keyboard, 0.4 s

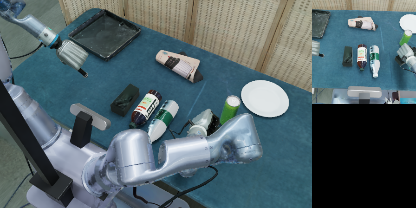R 207 965 582, 21 97 -13, 0 13 99, 59, tips -35 90 120, -48 139 134, -49 80 93, -60 80 76, -71 82 58. L -321 889 853, -22 97 13, 84 26 -47, 87, tips 21 70 139, 34 146 151, 41 67 105, 50 71 82, 65 73 70. Camera 1060, 0 80 60, 100 0 0

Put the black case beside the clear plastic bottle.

R> a42 r3 w32 q30 x22 L> z7
